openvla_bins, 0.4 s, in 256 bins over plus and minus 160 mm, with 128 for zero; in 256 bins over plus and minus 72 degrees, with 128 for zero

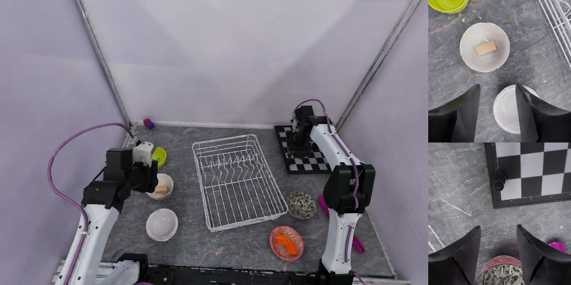R 349 56 951, 7 35 94, 100 3 -8, 43. L -219 127 748, 19 -9 98, 97 19 -17, 40. Camera 885, 0 -65 -76

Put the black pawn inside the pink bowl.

128 134 130 126 128 129 135 128 128 128 128 128 128 120
